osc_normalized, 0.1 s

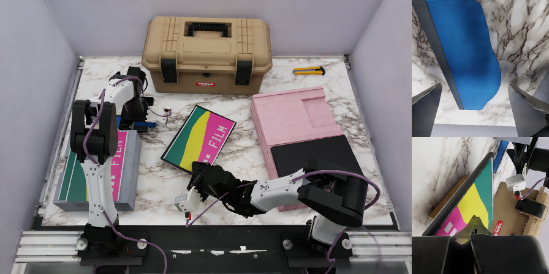R 225 62 85, 50 72 -48, 28 38 88, 0. L 436 301 15, 6 0 -100, -100 7 -6, 85. Camera -156 25 960, 49 0 -87, 0 -100 0

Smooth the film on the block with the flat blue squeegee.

[0.000, 0.000, 0.000, 0.000, 0.000, 0.000, 0.99, -0.008, 0.000, -0.003, -0.005, 0.008, -0.011, -0.70]
